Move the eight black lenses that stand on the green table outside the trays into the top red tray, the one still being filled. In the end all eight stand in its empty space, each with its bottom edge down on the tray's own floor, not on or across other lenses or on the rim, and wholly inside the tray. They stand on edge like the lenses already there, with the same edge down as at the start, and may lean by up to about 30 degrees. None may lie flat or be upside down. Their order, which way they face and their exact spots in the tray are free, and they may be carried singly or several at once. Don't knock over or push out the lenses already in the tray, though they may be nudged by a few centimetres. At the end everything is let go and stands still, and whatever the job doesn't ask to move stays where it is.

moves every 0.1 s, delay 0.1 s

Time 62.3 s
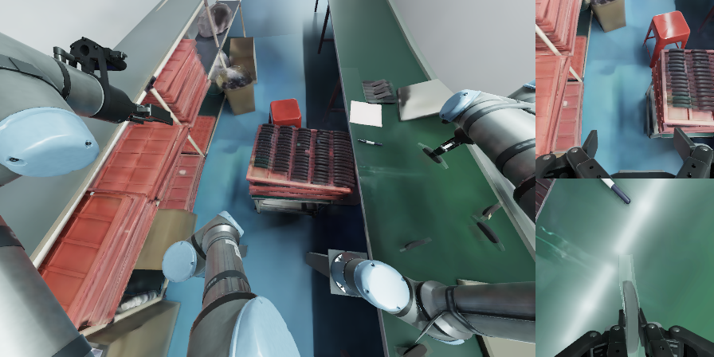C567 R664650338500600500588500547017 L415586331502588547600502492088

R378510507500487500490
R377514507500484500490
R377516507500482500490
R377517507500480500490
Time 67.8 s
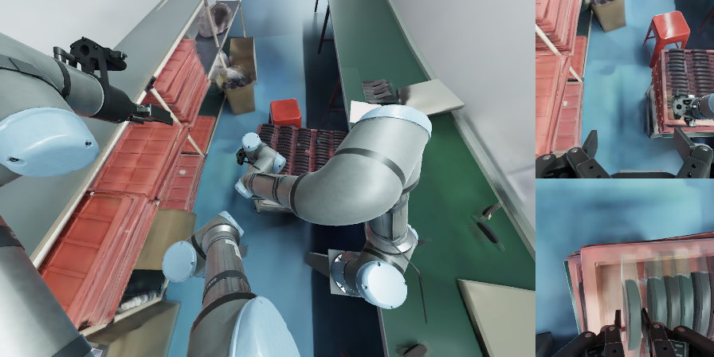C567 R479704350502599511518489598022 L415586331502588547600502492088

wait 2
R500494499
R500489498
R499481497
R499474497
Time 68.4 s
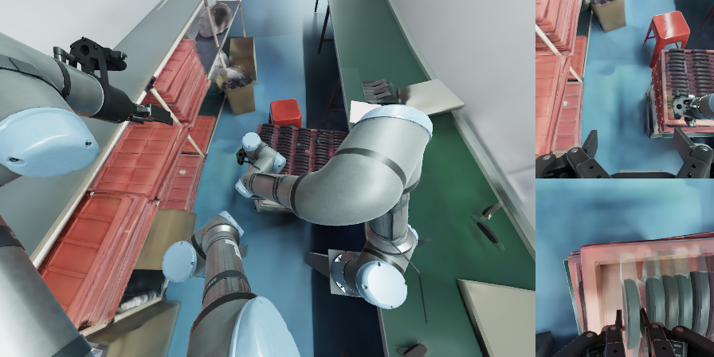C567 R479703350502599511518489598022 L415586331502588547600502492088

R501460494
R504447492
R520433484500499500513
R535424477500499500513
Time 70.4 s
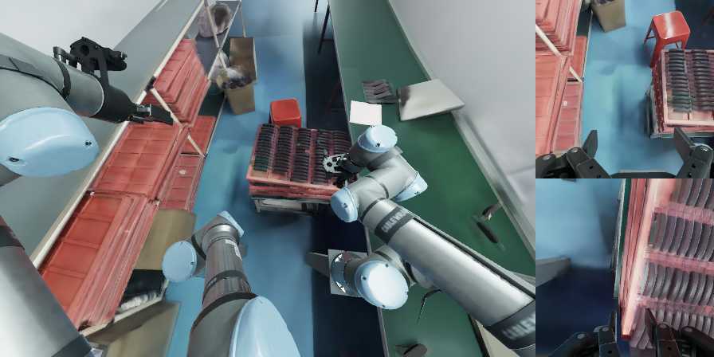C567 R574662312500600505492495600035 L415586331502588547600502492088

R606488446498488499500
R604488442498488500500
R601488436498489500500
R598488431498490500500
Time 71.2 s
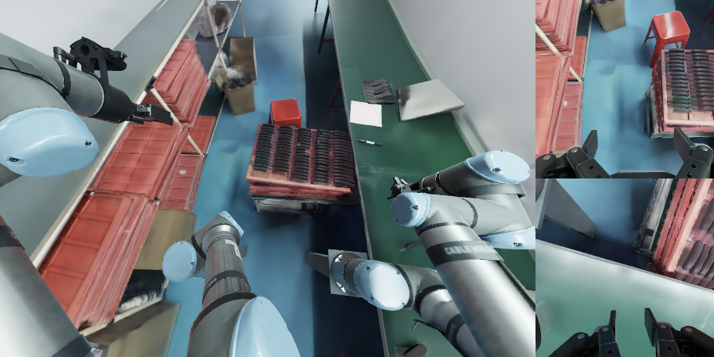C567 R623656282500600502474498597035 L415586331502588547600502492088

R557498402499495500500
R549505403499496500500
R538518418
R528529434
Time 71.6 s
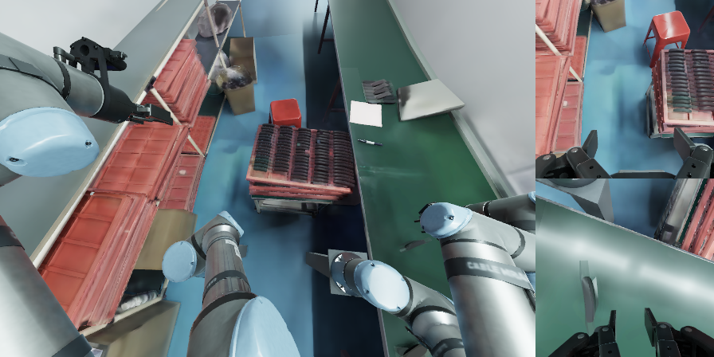C567 R637656259500600501470499595035 L415586331502588547600502492088

R518531455
R511531472
R506523484
R503515492
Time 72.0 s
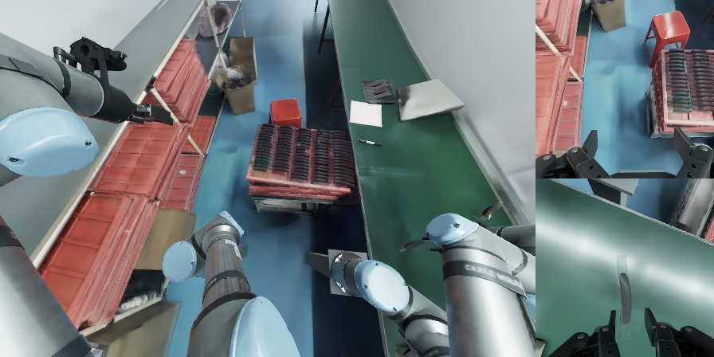C567 R641663248500600501469499595035 L415586331502588547600502492088

R501509496
R500505498
R500503499
hold
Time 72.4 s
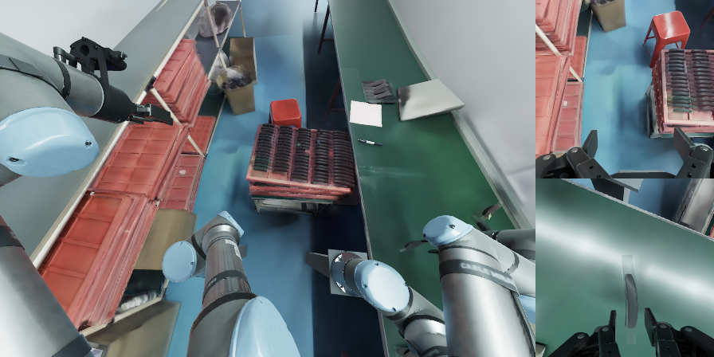C567 R642665247500600501469499595035 L415586331502588547600502492088

hold
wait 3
R499505502
R499511503
R499524504
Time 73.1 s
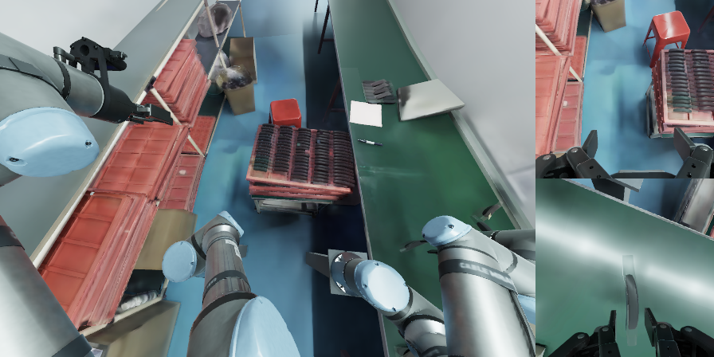C567 R642666247500600500469500595035 L415586331502588547600502492088

R499535505
R500536504
R500534503
R500524502
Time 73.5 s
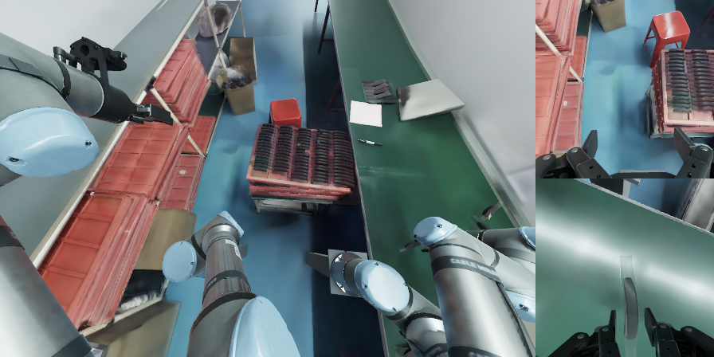C567 R641674248500600500469500595035 L415586331502588547600502492088

R500515501
R500508500
R500504500
R500502500500499500464
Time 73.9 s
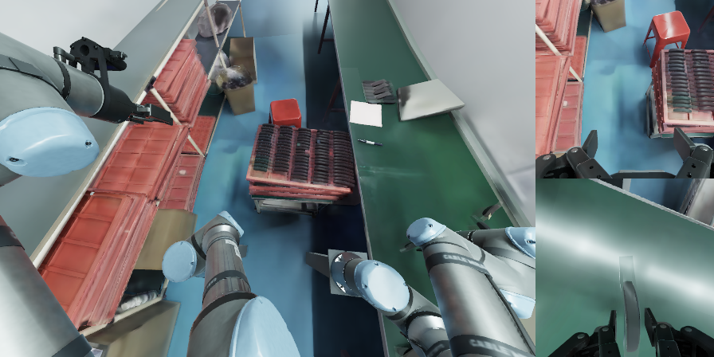C567 R641677249500600500469500595035 L415586331502588547600502492088

R500500500500499500464
R500499500500499500464
hold
R500499500500500500476
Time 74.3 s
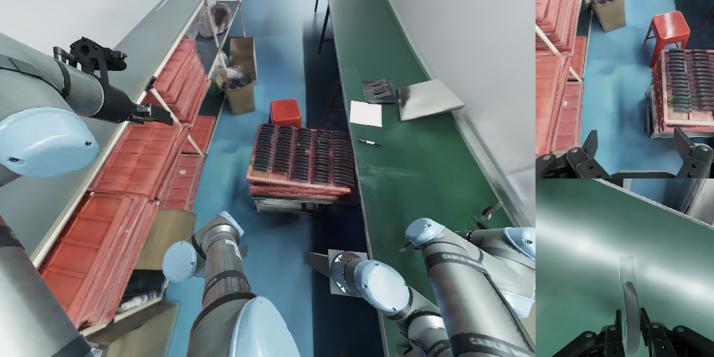C567 R641678249500600500469500595017 L415586331502588547600502492088

R500499500500500500483
R500499500500500500483
R500491501500500500483
R500484501
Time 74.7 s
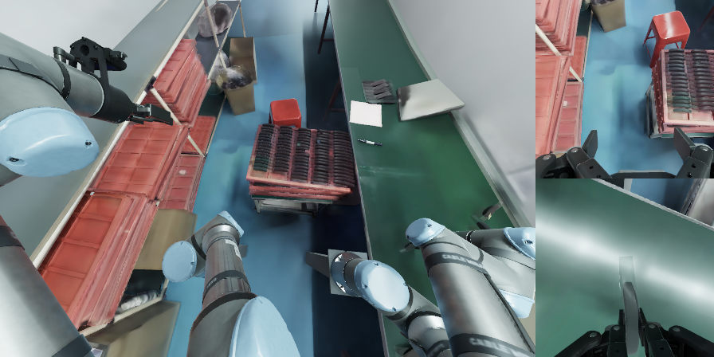C567 R641678248500600500469500595017 L415586331502588547600502492088

R500464501
R500447500
R495429511
R489416522
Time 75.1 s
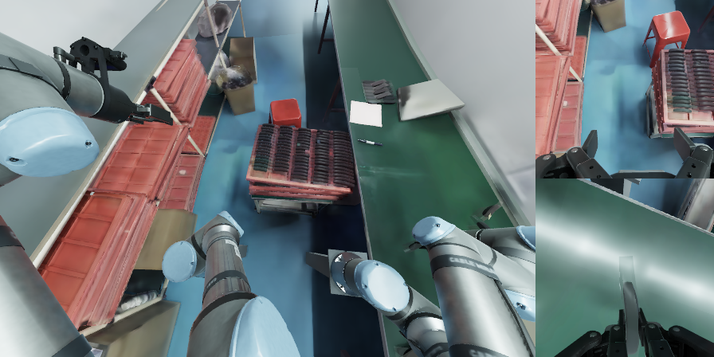C567 R641668249500600500468500595017 L415586331502588547600502492088

R477428546500501500490
R466443567500502500490
R457467584500504500490
R450486595500505500490
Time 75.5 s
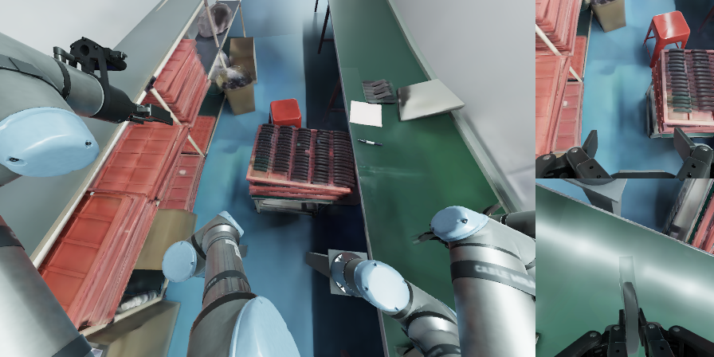C567 R636652261500600500469500595017 L415586331502588547600502492088

R440500596500506500490
R431509594500507500490
R421514586500509500490
R412517578500510500490
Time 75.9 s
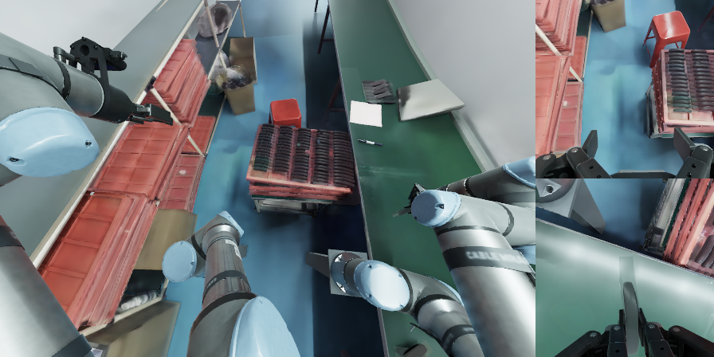C567 R621652284500600500474500597017 L415586331502588547600502492088

R405518569500511500490
R399519563500512500490
R395519556500512500490
R392520550500513500490
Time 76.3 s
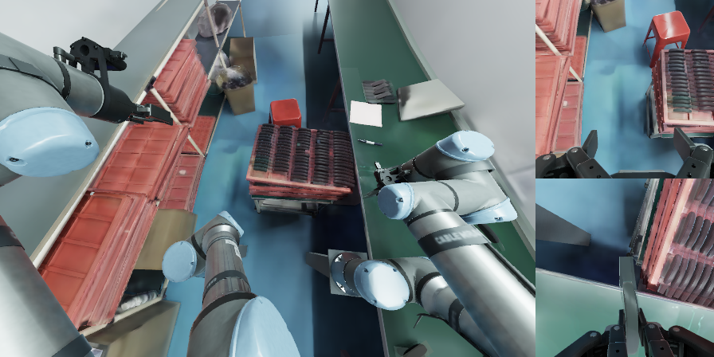C567 R598656300500600500483500599017 L415586331502588547600502492088

R390519546500513500490
R388519543500513500490
R387519541500513500490
R387519539500513500490
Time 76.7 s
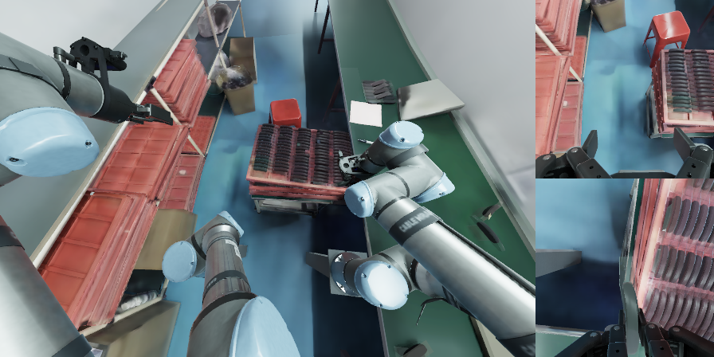C567 R572660312500600500494500600017 L415586331502588547600502492088

R387519538500513500490
R386519538500513500490
R386520538500512500490
R386520538500511500490
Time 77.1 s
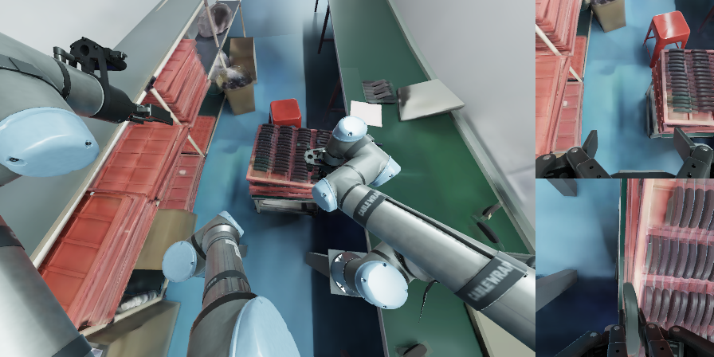C567 R545664321500600500504500600017 L415586331502588547600502492088

R386520538500510500490
R386520538500510500490
R387522538500509500490
R387523538500508500490
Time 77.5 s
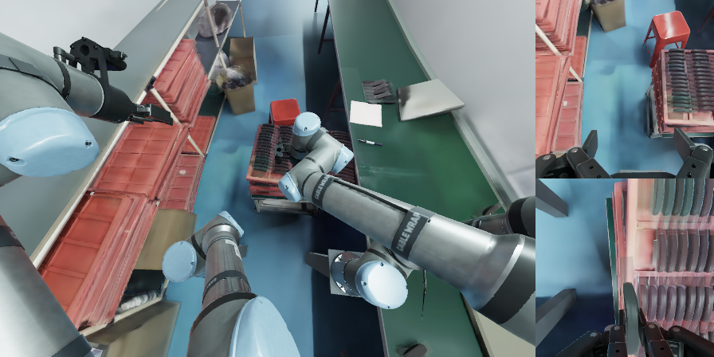C567 R517669330500600500513500599017 L415586331502588547600502492088

R392526536500506500490
R397528535500504500490
R412530530
R425532525
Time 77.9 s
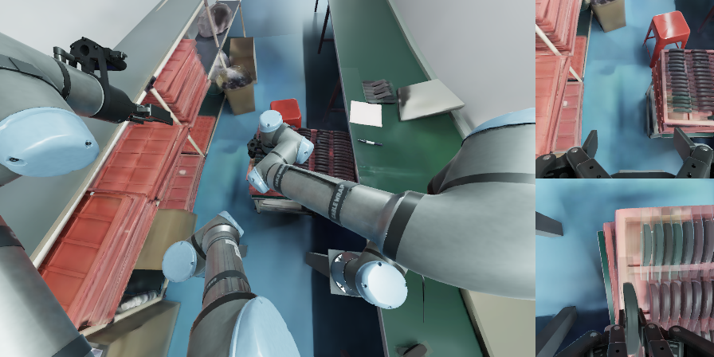C567 R492674339500600500517500599017 L415586331502588547600502492088

R446531518
R463529512
R478521507
R487514504
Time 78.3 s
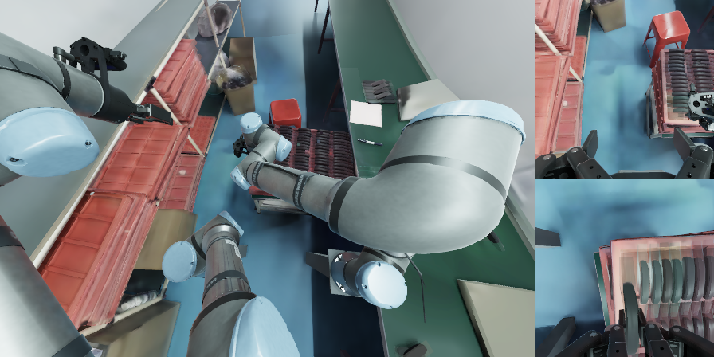C567 R479681343500600500518500598017 L415586331502588547600502492088

R493509502
R496505501
R498504501
R499503501
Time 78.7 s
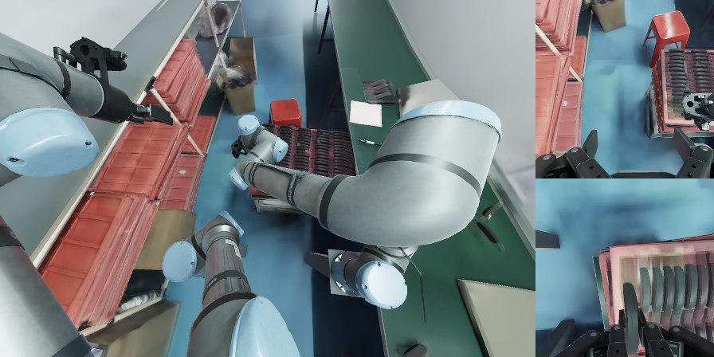C567 R478683343500600500518500598017 L415586331502588547600502492088

R500502501
hold
hold
hold
